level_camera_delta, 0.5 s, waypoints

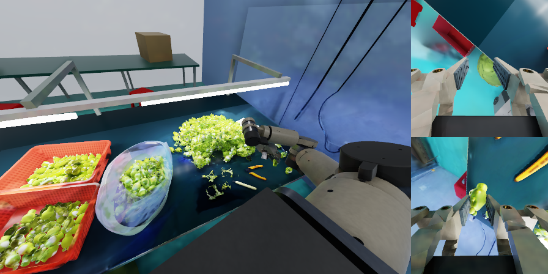R 413 564 461, 68 74 -2, -54 51 67, 26. L -823 510 -216, -26 96 -2, 43 14 89, 42. Base. Head -31 43. Camera 678, 3 67 74, 100 -5 0

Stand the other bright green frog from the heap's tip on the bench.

R543531480532554488494 L500500500500500500501 B500500500
